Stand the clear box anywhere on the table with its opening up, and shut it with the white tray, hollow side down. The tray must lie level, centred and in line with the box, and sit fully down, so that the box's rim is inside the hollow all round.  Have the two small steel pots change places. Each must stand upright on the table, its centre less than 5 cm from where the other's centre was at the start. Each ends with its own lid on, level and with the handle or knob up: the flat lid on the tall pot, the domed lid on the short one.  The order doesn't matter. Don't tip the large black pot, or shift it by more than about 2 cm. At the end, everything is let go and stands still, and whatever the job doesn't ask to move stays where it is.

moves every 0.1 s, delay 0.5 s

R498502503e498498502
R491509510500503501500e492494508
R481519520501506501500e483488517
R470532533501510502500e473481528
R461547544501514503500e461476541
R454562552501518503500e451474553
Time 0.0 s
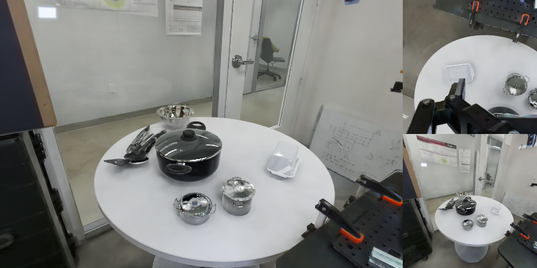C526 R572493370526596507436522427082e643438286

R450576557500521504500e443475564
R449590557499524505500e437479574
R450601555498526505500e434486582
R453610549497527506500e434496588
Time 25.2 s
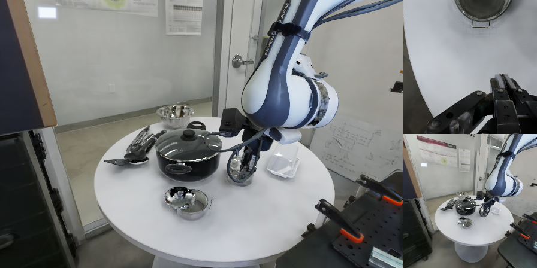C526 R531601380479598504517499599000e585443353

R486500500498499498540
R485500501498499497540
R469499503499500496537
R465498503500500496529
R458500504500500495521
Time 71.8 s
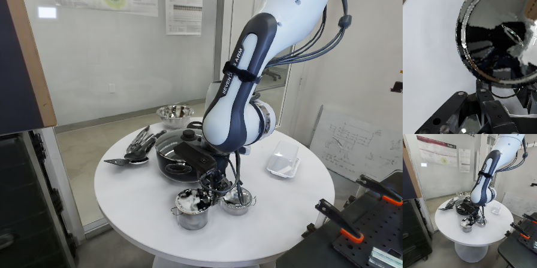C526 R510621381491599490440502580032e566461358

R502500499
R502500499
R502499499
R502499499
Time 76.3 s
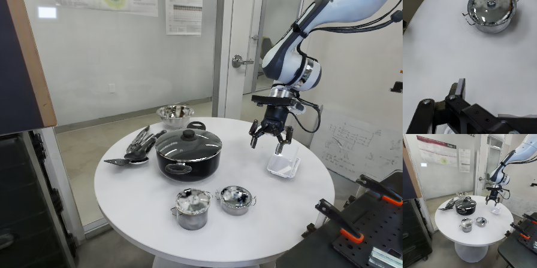C526 R557603419468581450426512566082e615459384

R521508530490496507500
R523510531490496507500
R525510531490495507500
R528509534489495508500
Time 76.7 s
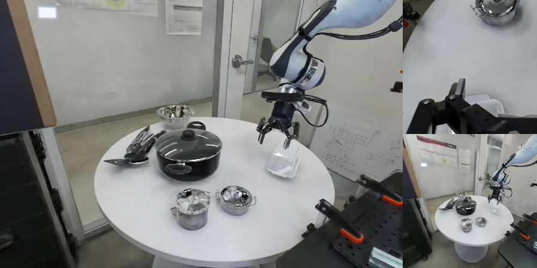C526 R567601427465573441422513562082e620466389

R523510530491496507500
R520511528491496506500
R517512524492496506500
R514511522493496505500
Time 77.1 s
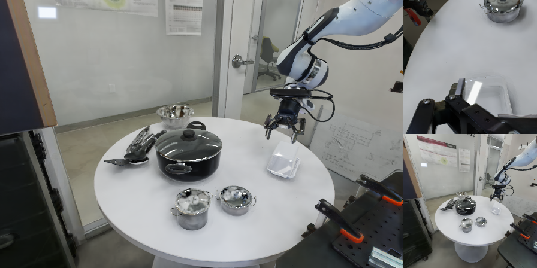C526 R575600435463565434419513558082e624475394

R512512520494496504500
R510512517495497503500
R508512514496497503500
R507512512496497503500
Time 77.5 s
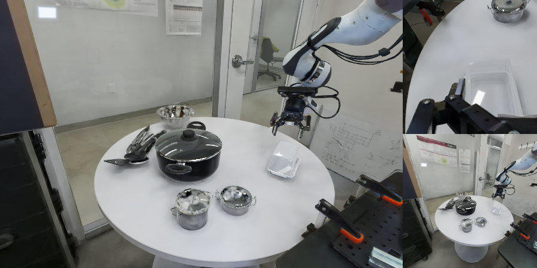C526 R584599442462557427417513554082e627487398

R506511510497497502500
R505512509497497502500
R504512508497497502500
R502512506498497501500
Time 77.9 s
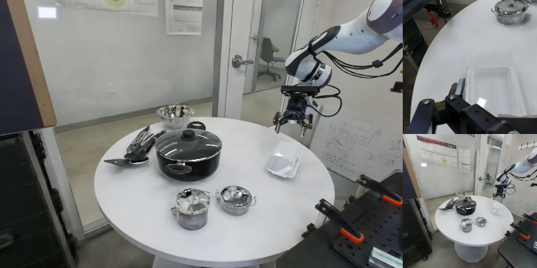C526 R588599447461552424415513552082e628497401

R499513504499497500500
R497512502499497500500
R496511500499497500500
R496510500500497500500
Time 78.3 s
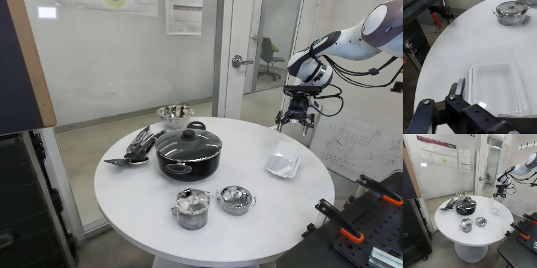C526 R591598449460548422415512551082e628505401

R496510499500497499500
R497509500
R499506502
R502501505
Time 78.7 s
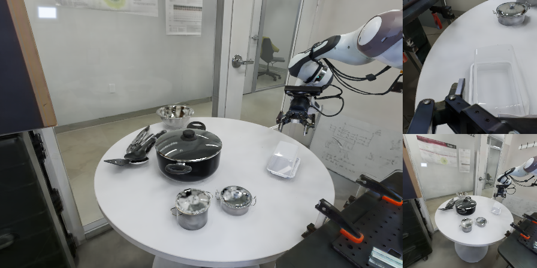C526 R592599451459547422415512551082e628511401

R503497506
R504496505
R503497503
hold
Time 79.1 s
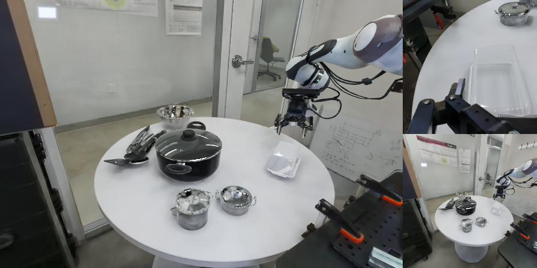C526 R590602449462546420414513549082e626514401

hold
R499500498
R499500498
R499500498
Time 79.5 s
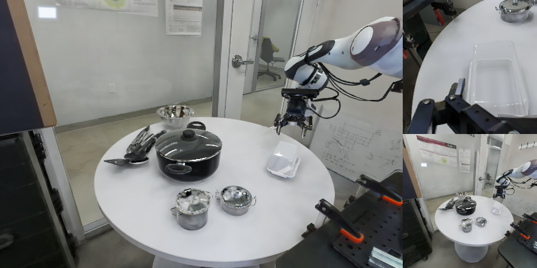C526 R591602451463548420413512548082e625516401

R499500498
R499499498
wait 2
R499498500
R499498501
R498498501
R498498501
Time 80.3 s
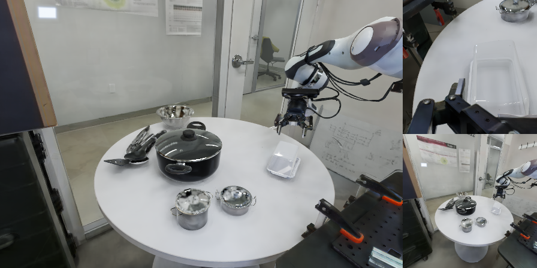C526 R591602451463548420413513548082e625516401

R498498501
R498498501
R499499501
hold
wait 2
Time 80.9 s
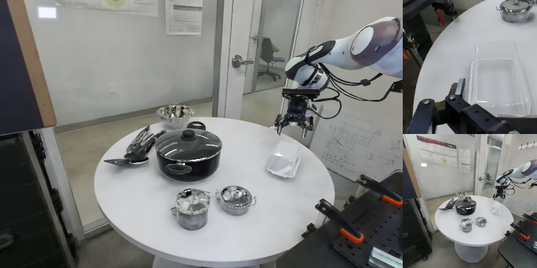C526 R591602450462547420413513548082e625516401

hold
hold
hold
hold
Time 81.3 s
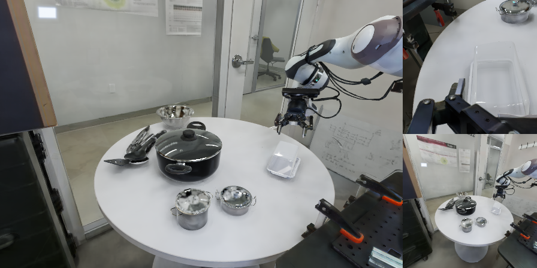C526 R591601450462547420413512548082e625515401

R495502494
R491505487
R488507482
R488507478
R492508482
R496510487
